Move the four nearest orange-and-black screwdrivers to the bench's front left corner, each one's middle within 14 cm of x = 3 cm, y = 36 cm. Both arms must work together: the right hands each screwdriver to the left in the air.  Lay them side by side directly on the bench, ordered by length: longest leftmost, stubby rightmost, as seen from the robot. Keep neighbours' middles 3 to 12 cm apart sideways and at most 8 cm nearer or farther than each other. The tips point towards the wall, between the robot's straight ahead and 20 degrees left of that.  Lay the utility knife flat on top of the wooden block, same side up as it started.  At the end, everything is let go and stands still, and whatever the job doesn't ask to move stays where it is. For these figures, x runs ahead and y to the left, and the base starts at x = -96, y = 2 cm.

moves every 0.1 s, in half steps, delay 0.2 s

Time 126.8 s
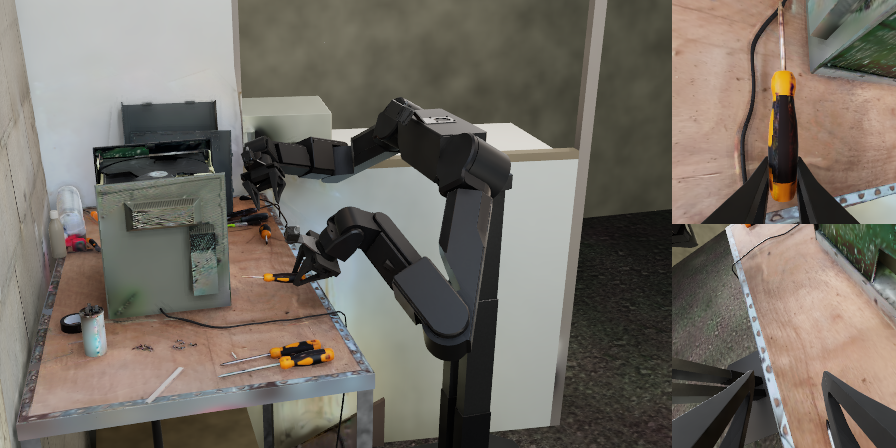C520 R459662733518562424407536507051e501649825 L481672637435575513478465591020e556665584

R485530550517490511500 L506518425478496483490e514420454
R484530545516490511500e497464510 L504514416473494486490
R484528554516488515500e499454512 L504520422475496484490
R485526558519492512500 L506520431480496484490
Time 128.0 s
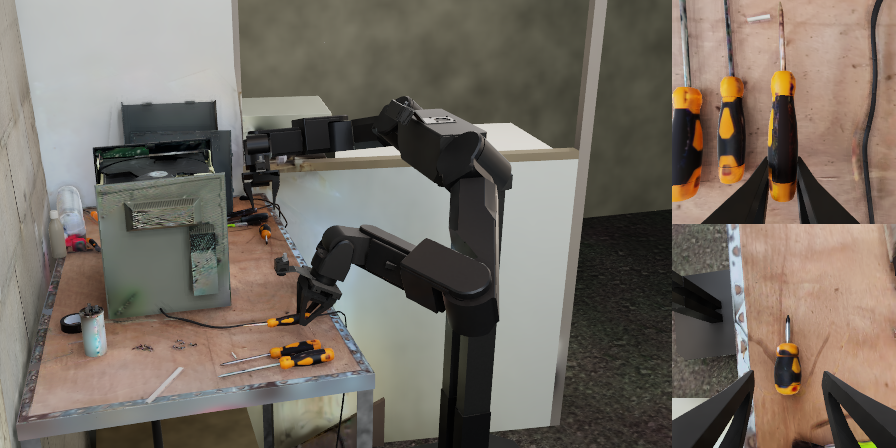C520 R454674760512587452401505485051e501630831 L485682612457590489473498596020e562642572

R492512521505500504500e503484505 L498492491
R493508517505500504505e503482505 L499496498
R497508524507498504505 L499498498
R496510520505498504500 Le495480496
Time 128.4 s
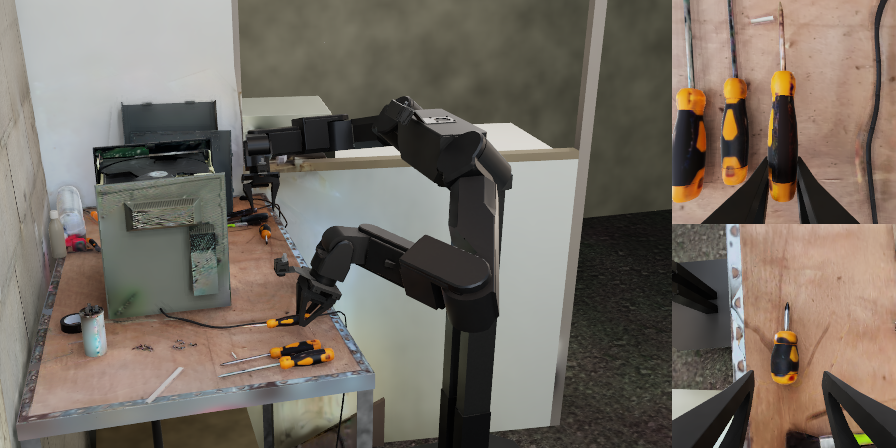C520 R453676763510588454402502482052e501629831 L485682611457589488473500596020e562639571

R496512520506500502500 L499496498e495478496
R495508515 L501496496
R497506510
R500506508 L501502502
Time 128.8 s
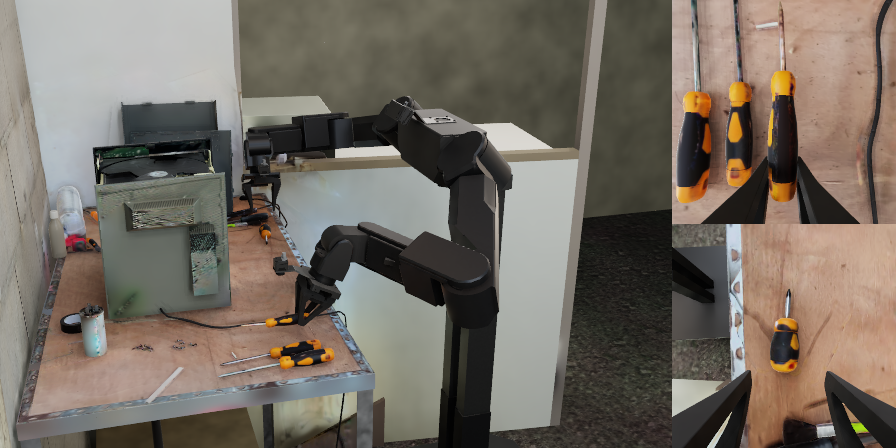C520 R452676765509590458402499479055e502628831 L485681610456589487472500596020e561637571

R500506508 L501502502
R500506508 L501502502
R500506508
R500506508
R499504504
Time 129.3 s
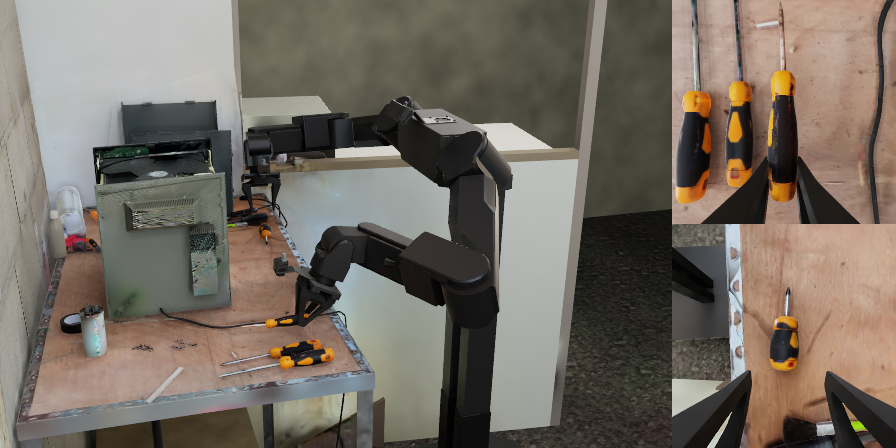C520 R452677766508590458402500479055e502628832 L485682610456589487472500596020e561637571

hold
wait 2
R504528493498504499500 L499522502
R508556488496510499500 L499542502
R516564474495504496500 L505558504
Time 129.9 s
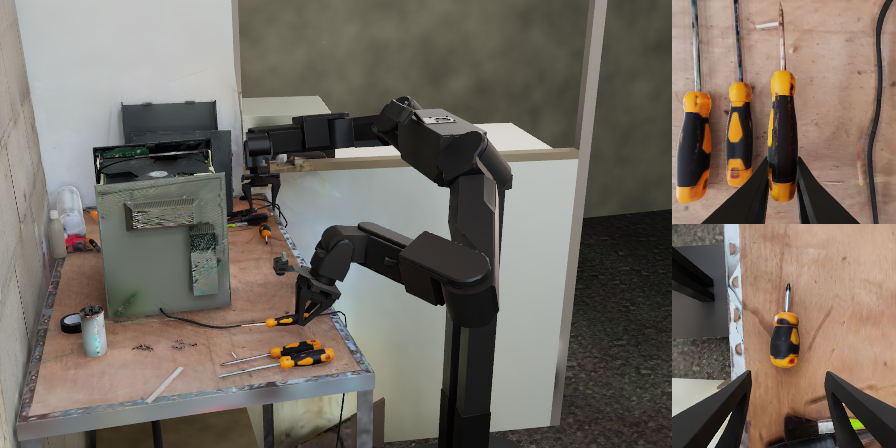C520 R452678767507591459402499481055e502628832 L484681610455588487472500596020e561637571

R514554460 L510564501502498492490
R509536457494496500500 L504548499502498494490
R510528465 L503540503
R506512479498496499489 L501528504
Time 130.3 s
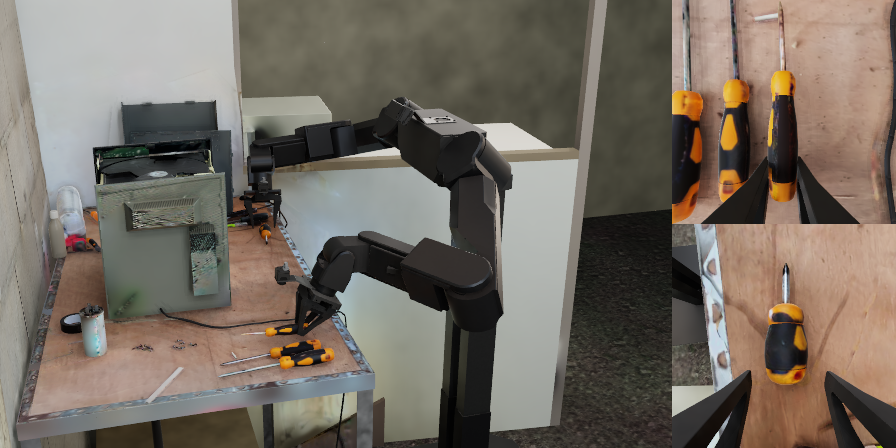C520 R453690765506591458401500486055e504634831 L485687609454588486472500596020e562640571

R506502481498496499489 L503524505
R503498482496496501494 L500518506
R506498481496496501500 L502518507
R505500483 L503518505
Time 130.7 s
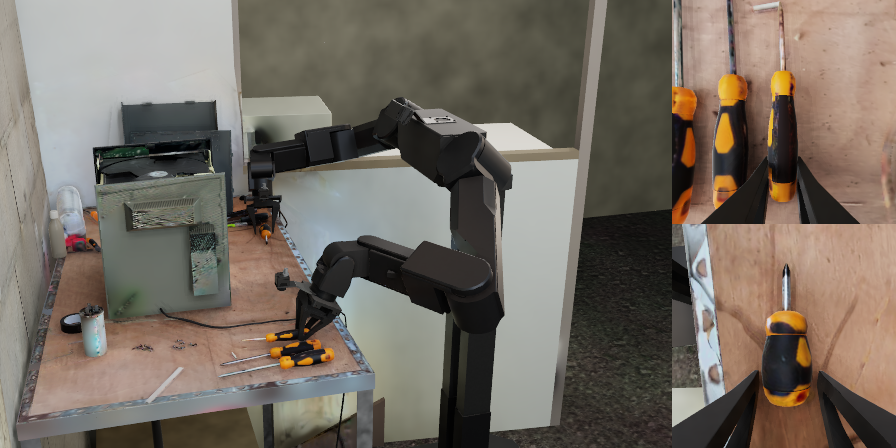C520 R453692764506591458401500486044e504637831 L485690609455588486472501596020e563641571

R505500485 L501518504
R503500488498498499460 L501514504501500496516
R502498494498498499460 L499506502501500498516
R501498496498498499470 L500502500500500500514
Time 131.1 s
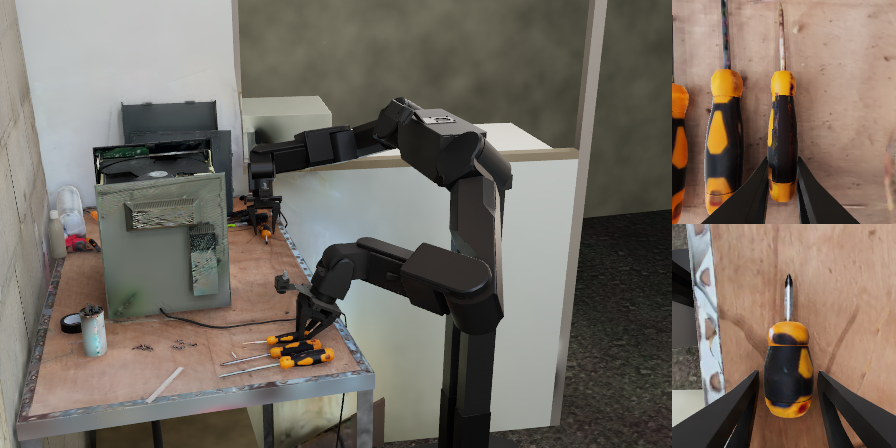C520 R453692762506590457401500485044e503638830 L485691610456589487472500596020e562642572

R501498498500500500470
R501500498500500500470
hold
hold
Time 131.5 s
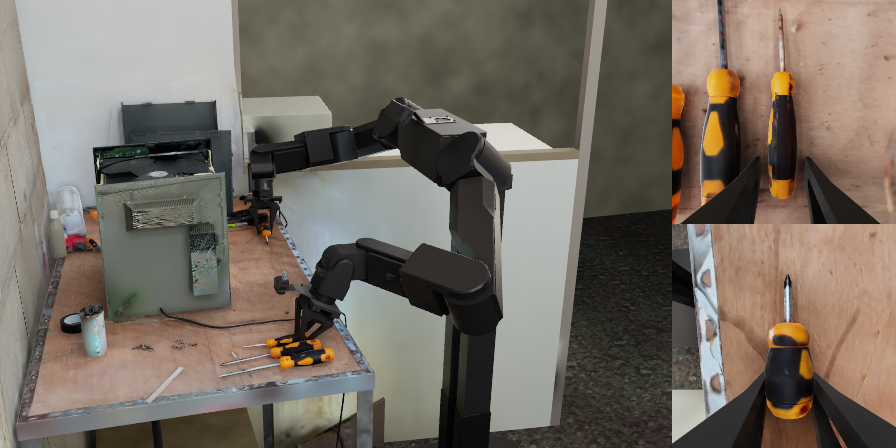C520 R453692762506590457401500485030e503638830 L485692610456589487472500596034e562642572

R501488498 L500490500
R500478500 L500480500
R501452498498500499490 L498454501
R498434501 L494432500
R499438489495508496490 L485420516504504514500
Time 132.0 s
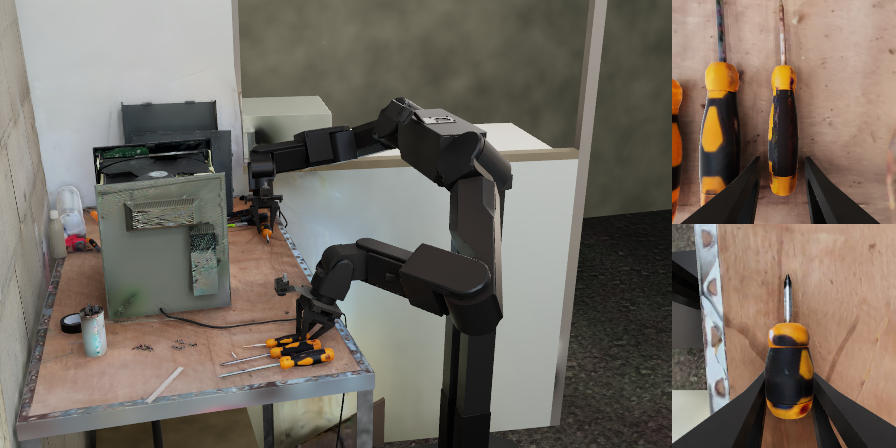C520 R454690760508589456401501484030e503637830 L486692610459590487471500596034e562642572

R507452471489514488490 L487430530510504515500
R518470453484516483490 L488440547518506516500
R518470447480518482490 L480442559521506521500
R519472443478518481490 L480446567522506523500
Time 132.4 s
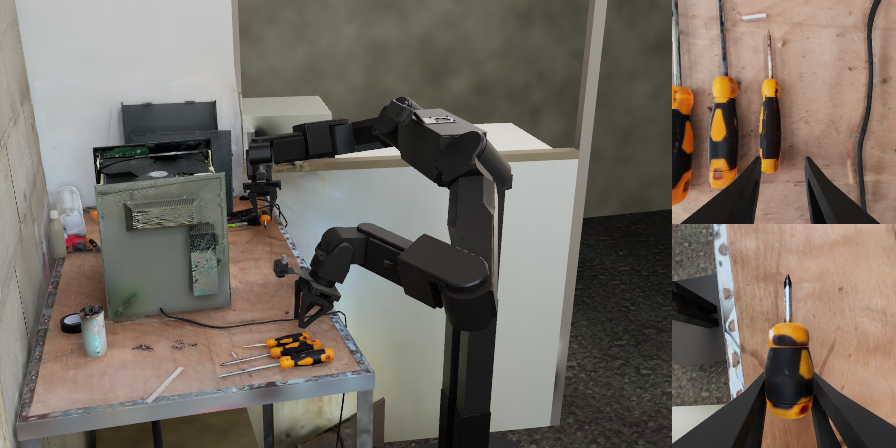C520 R455679755510585449401506492030e502632831 L484682614455589493472494596034e560640572

R521476444481518480490 L487458578526510518500
R523478442479516479490 L489460574526510518500
R527482437479514479490 L486456569525508520500
R528482435478516477490 L488458569525506520500
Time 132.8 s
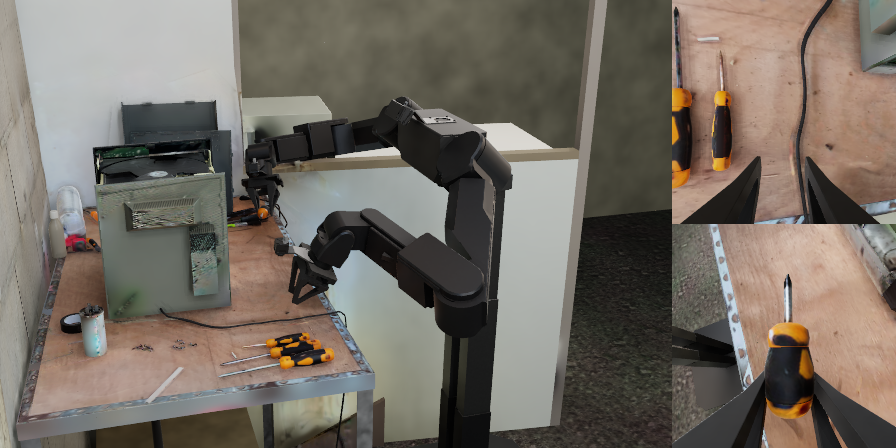C520 R456672743511575434402519506030e501633830 L480673625444583508476475594034e558645574

R528478435477516479490 L490458570525506520500
R527482437479516479490 L491460572526508518500
R527482437477516479490 L492460571526508518500
R528488435477516481490 L490468568526508518500e483572549
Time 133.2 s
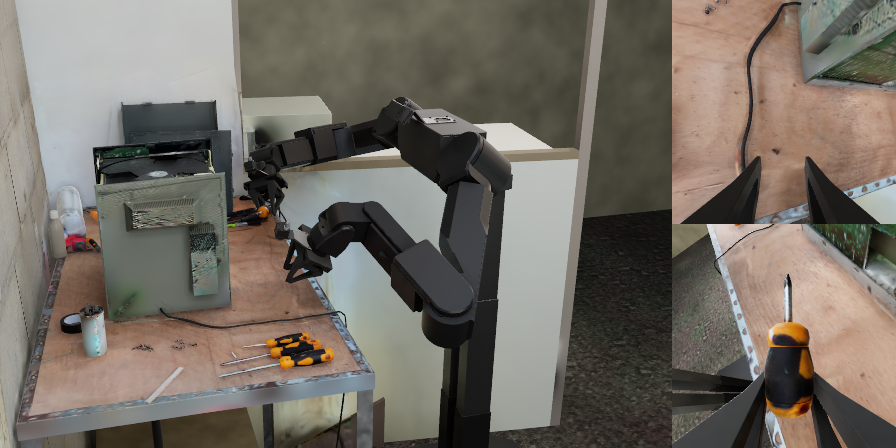C520 R459668731511561422408536515030e501636829 L477666638435572523483457588034e555655579

R525492437477516481490 L490474568526508518500e490578555
R527492437475516478490 L492482569528506519500
R524492438477516479490 L491480566526506518500
R524494438477516481490 L493482565526506516496
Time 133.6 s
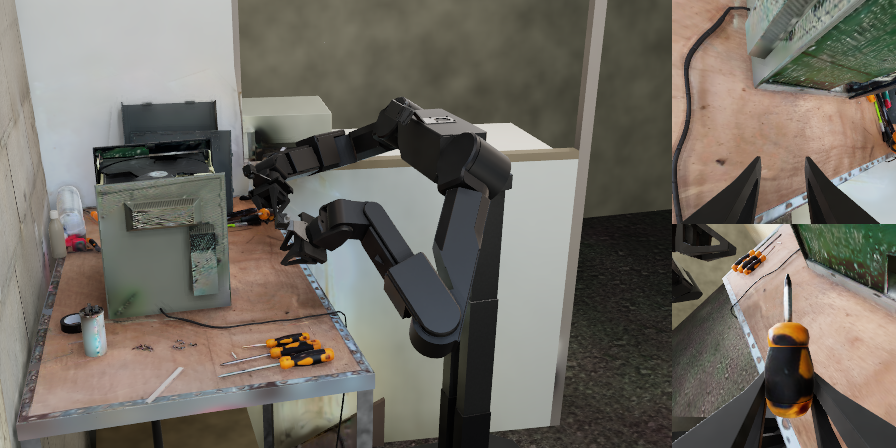C520 R462666717506546411417552521030e500642826 L473661651428559538493440580034e551668588

R525492437475516480490 L491480566526506518500
R526494439477516479490 L493482560526506516500
R523494444480514482490e506564466 L492486554523504513500
R522494461485508487490e508550473 L492492533516500509500
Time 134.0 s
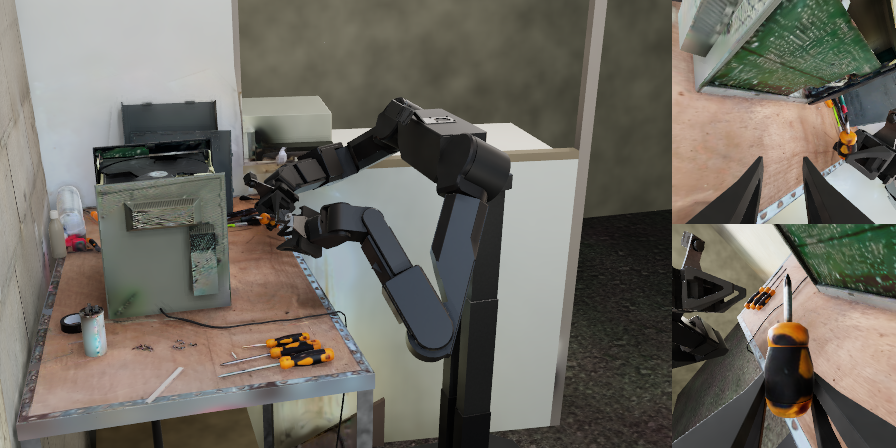C520 R465665705498530405429567523030e499652821 L471658664424541550505427568031e550681600

R515492469484508489490 L492494527512502508500
R507494475488510490490 L492494521510502507500
R507496477490508491490 L493496523512502503500
R513494479490504493490 L494496519510500503500e502522534
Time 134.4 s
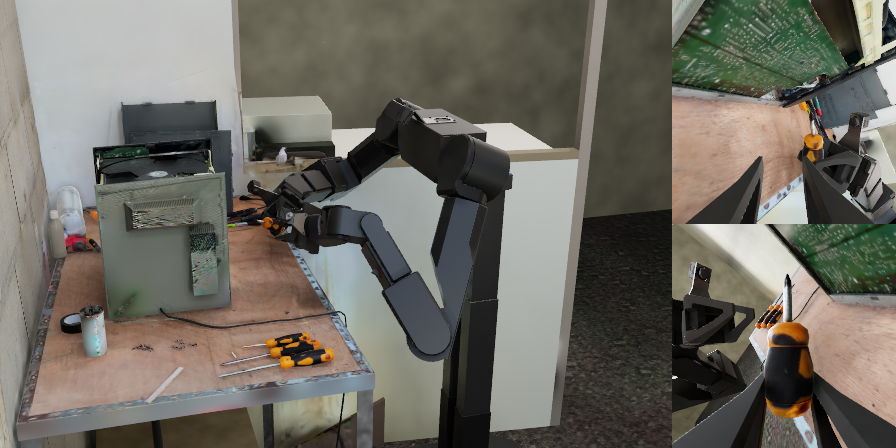C520 R467665697492520402437575521030e499661816 L470656672422529556513420559031e551688609

R509498484493504494490 L495496515507500504500
R507500490496504493490 L495498509505500504500
R507498490495502494490 L496498505505500504500
R508500488493502494490 L494496507505498504500
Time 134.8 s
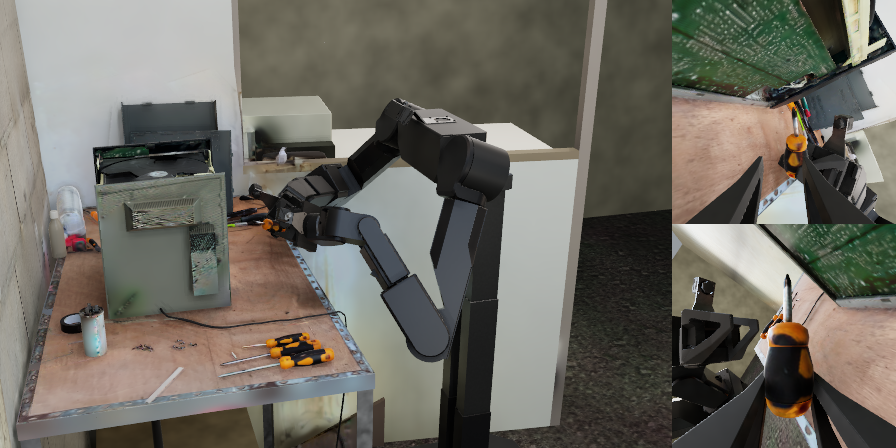C520 R468664693489516402441579519030e499665813 L469655676422523559516417554031e551692615

R506502485493504494490 L496498513508500502500
R507504490495504494490 L497498512
R506502495 L501502504
R504502499
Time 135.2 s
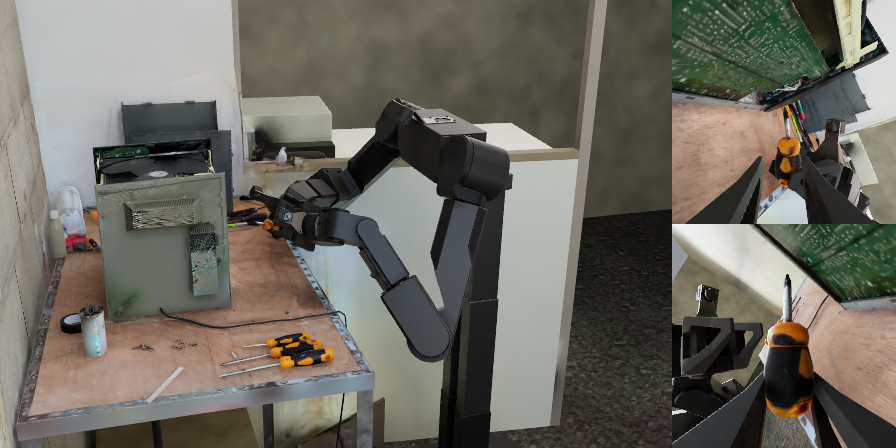C520 R469663690486512402444581518030e499668811 L468654678422519559518416551031e552693617

R504502499
R504502499
hold
hold
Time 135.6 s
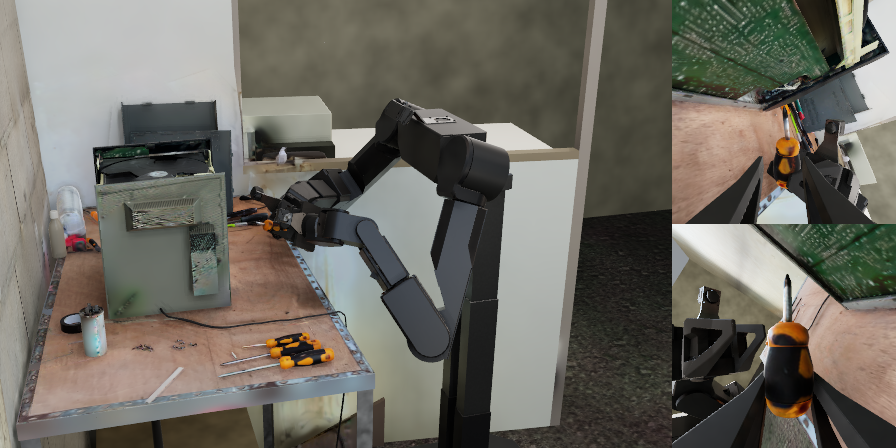C520 R469663690486512402445581518030e500669810 L468654678422519559518416551031e552694618

hold
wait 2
L475500515506498495500
L447502530509496490500
L442498535509498490500
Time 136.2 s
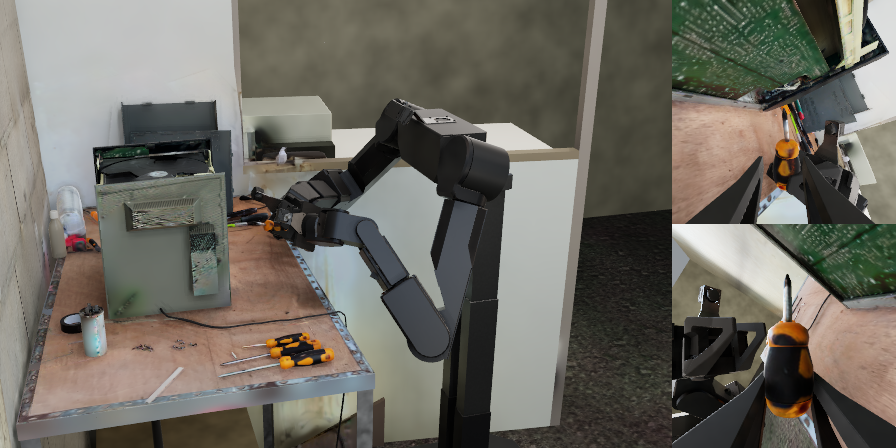C520 R470663690486512402445582517030e500669810 L468655678421519559517415550031e551694619

L448494528
L453502524
L462506524
L467500519
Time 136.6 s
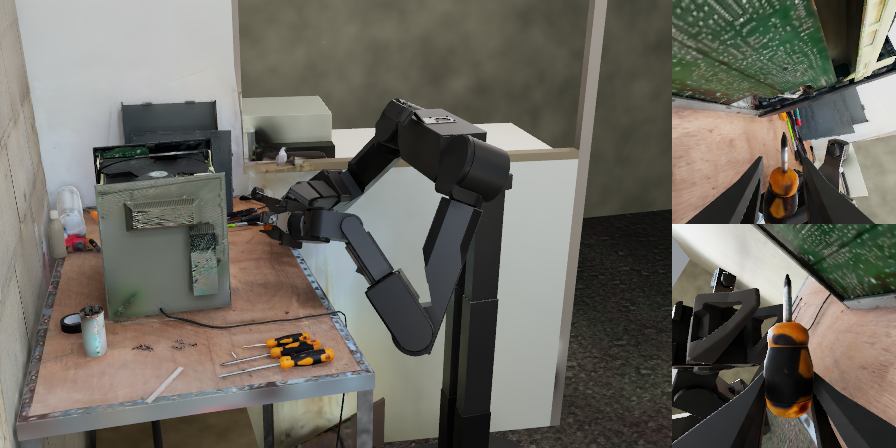C520 R470663690486512402445582517030e500669810 L459656684422520559511411545031e544694625

L479494506497498503488
L485492500497498503488
L492490500497500503494
L492492500
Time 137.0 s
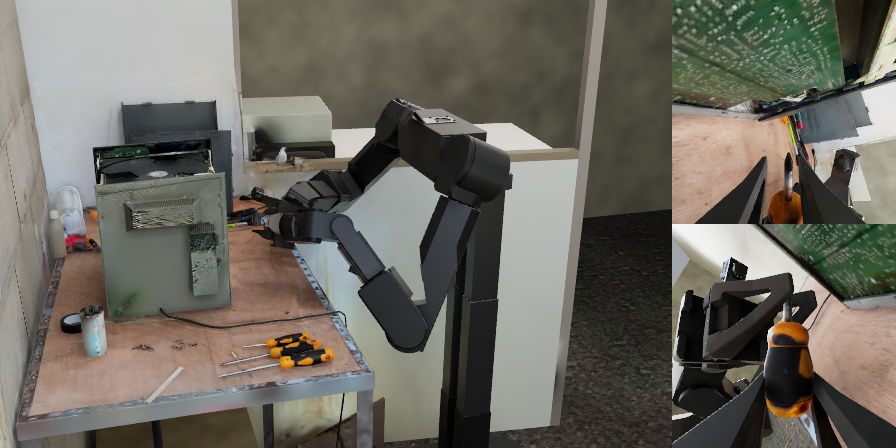C520 R470663690486512402445582517030e500669810 L455657687422521558510411545024e541694628

L492490500
L492492500
L494492498499500502482
L498498501500500500482
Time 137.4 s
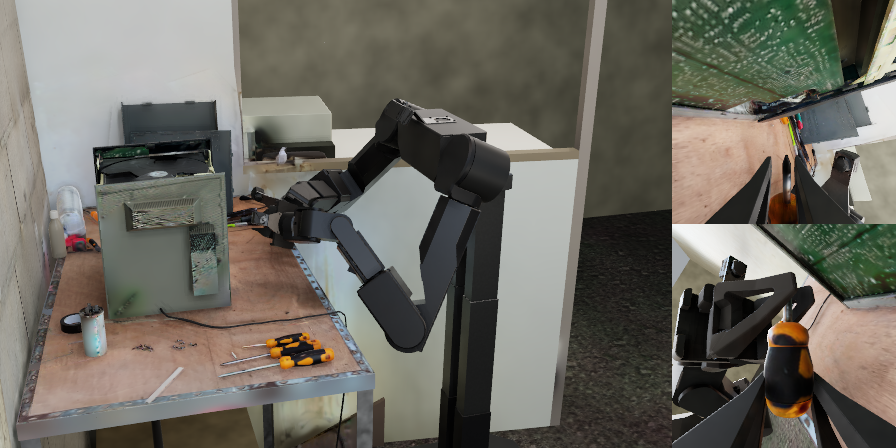C520 R470663690486512402445582517030e500669810 L455657687421520558511412546018e541694628

L498498499500500500495
L498498499500500500495
L498498499500500500495
R499500502500500500514
R499500502500500500514
R499502502501500498513
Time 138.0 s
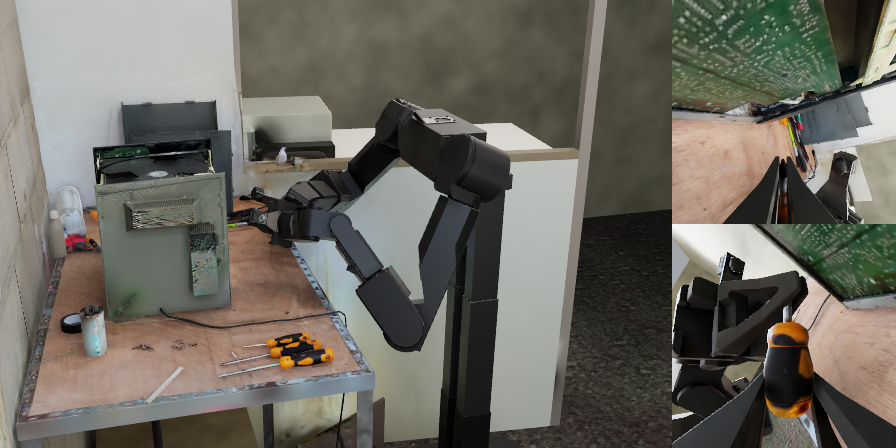C520 R469663690486511402445582517030e500669810 L454656687421520558511412546005e540693627

hold
hold
hold
hold
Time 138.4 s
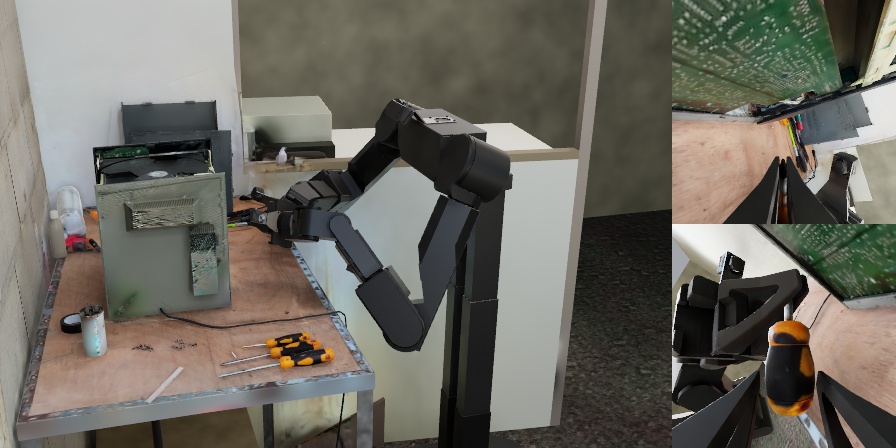C520 R470664690486511402445582517043e500669810 L454656687421520558511412546005e540693627

R500500513
R501498523
R495496551506502502500 L503502488495500496496
R487492571508504502500 L505504476492498493496
R488494553505504504500 L502498480492498498496
R476498545511506503500 L506502464485498494496
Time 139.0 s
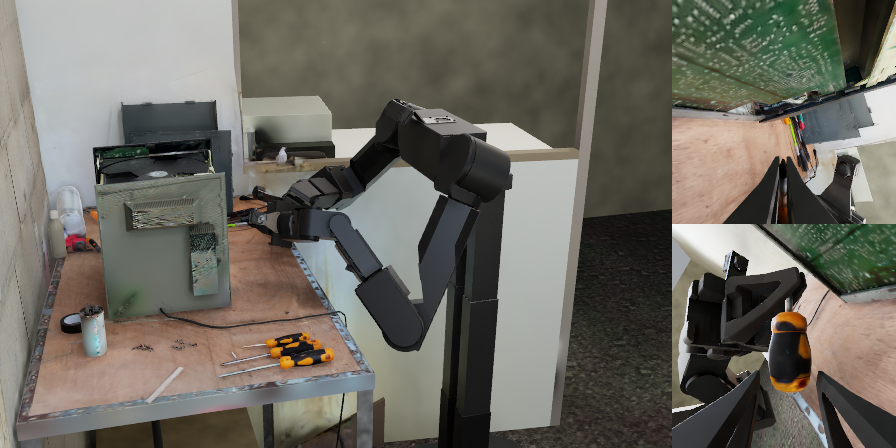C520 R470663695487512402446583518043e502666815 L454657686422523558509412547005e539693627

R465496548516508501500 L512506453481500486496
R450492562520512504500 L509496440478498489496
R445490565521512506500 L509498442478498489496
R442488562519512506500 L511502447477500487496
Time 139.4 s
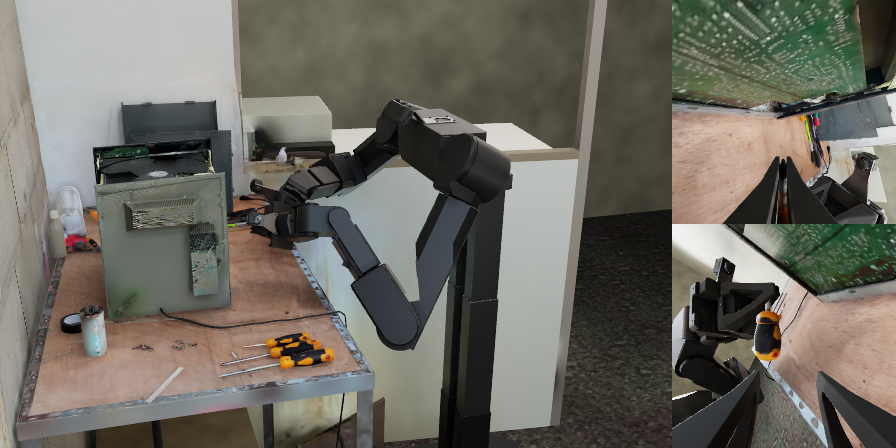C520 R467664704484519403448582525043e505658822 L454659681424534556502415553005e536689621

R439488565522512504500e507456525 L511502443477498487496
R452492544515510505500e504476514 L508498461485498495496e496470463
R450488542511512505500 L509500463485500494496
R446494555518512503500 L514510458484500485496
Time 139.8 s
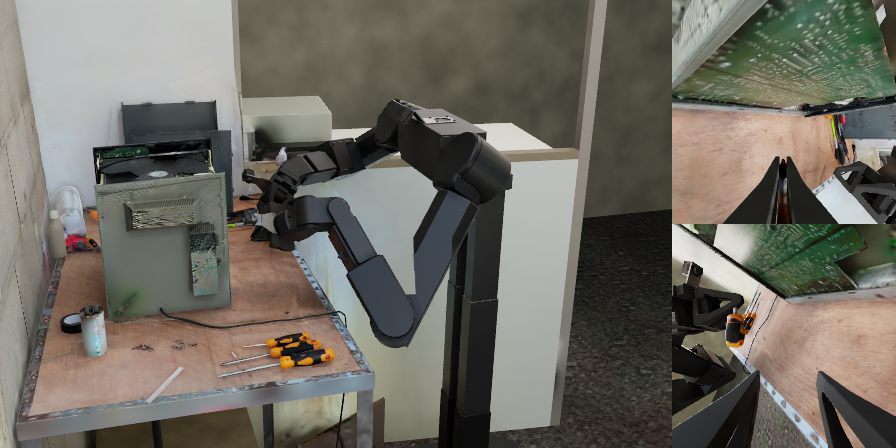C520 R459663717479534409449576540043e507647829 L456660669428550548491425565005e532678608

R433490572524514505500 L507502440477498485496
R448488549513512504500 L503500455484498491496
R451488546513512504500 L504508459484498491496
R448492556518510503500 L510520453482498484496
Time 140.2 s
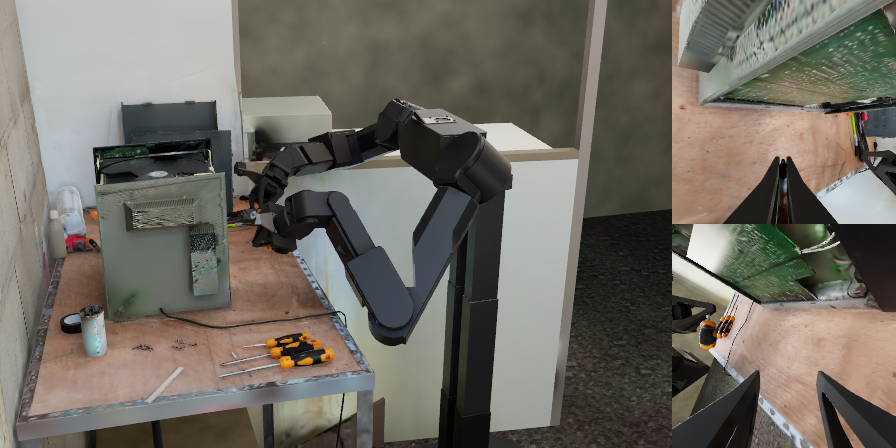C520 R453664725474544414451571551043e507642831 L458660663433560544486432572005e531670601

R433486570521514506500 L507516435478494483496
R449492552515512505500 L501510448484494489496
R452492548515510505500 L502516457484498489496
R448496557520512504500 L509528448482498482496
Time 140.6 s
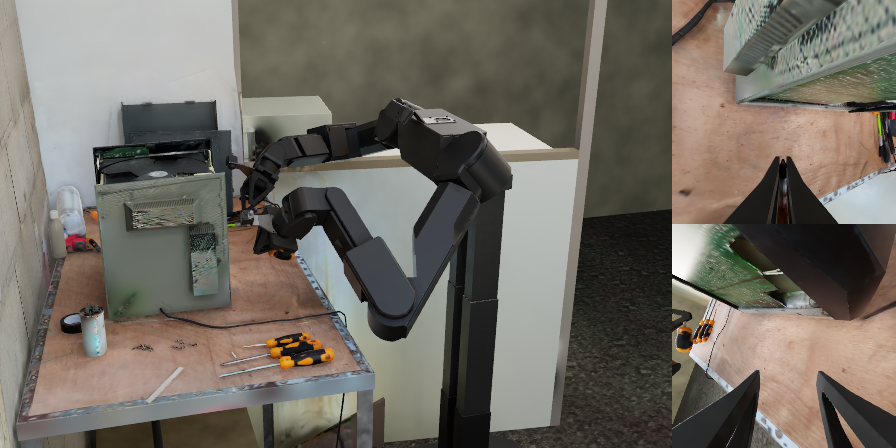C520 R445663734470553421454565561043e508636833 L459662654438571535479443579005e531660593

R432492574521516506500 L508528429478494481496
R454496551513512504500 L503518447484494489496
R454504549516512503500e498496499 L503520455484496489496
R452510557520510502500e494498498 L507526450482498484496
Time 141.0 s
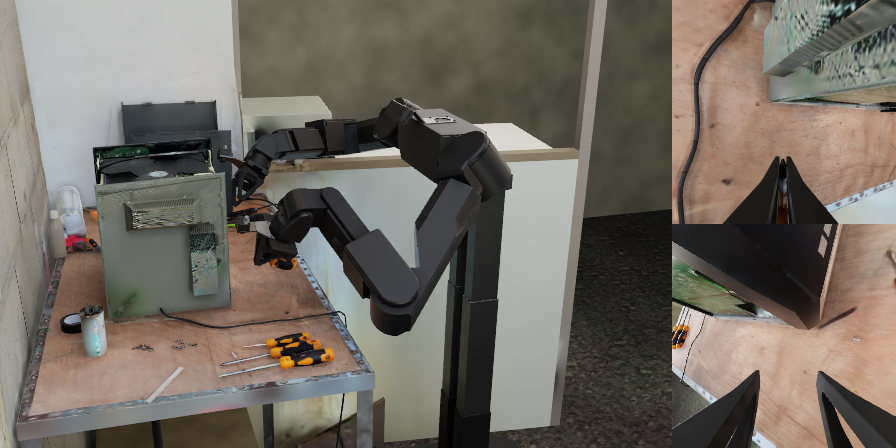C520 R437662744465561429457557570043e508633834 L460665646446580527474454585005e532652587

R439504565518514503500 L506528429478494483496
R453498547513510504500 L504518445484492489496
R457504546514510502500 L506522452485494487496e506452479
R452512555518510501500 L507526448482498484496e504442478
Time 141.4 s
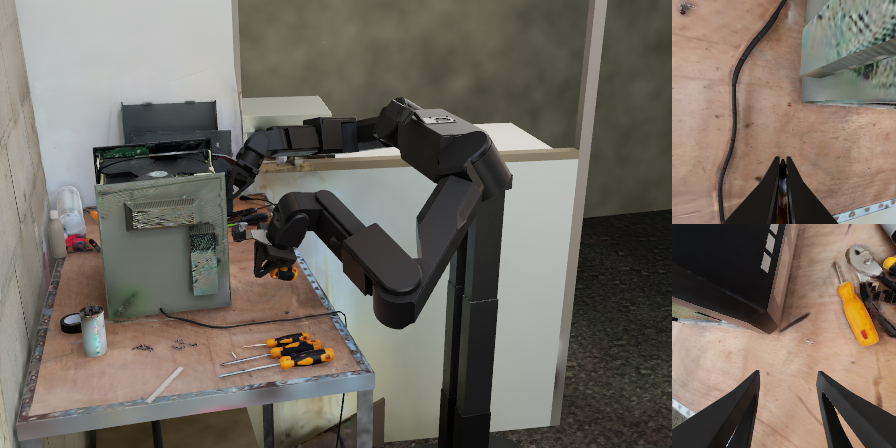C520 R429665754461569439461547579043e507632834 L461669639453587517470466589005e533645584

R443514566520514502500 L508524425476494482496
R457506546512510503500 L506520443485492487496
R461508541512508501500 L506520452485496487496
R454514551518510501500 L509526448482498484496
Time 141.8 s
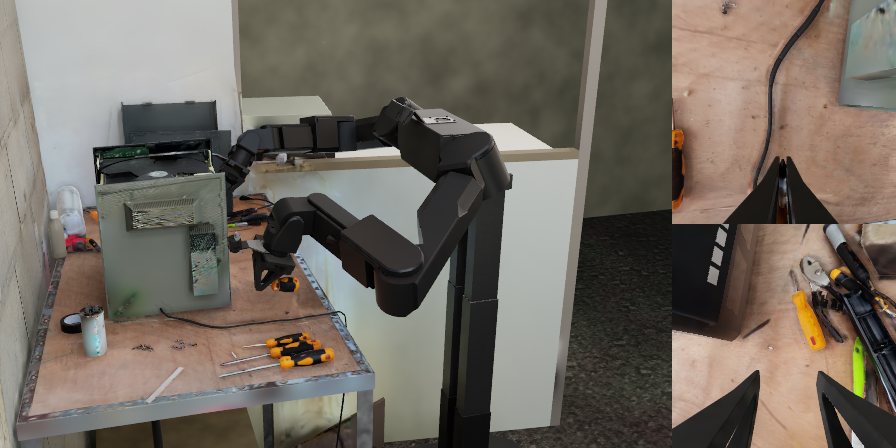C520 R422667764457575450466537586043e506631833 L462673631462592507466479592005e533636581

R443512560518514501500 L508526429478494483496
R461508541512510501500 L507518448486494490496e503454488
R461508541512508501500 L505512462492494493496e502460492
R454512551518508501500 L504504464489496495496
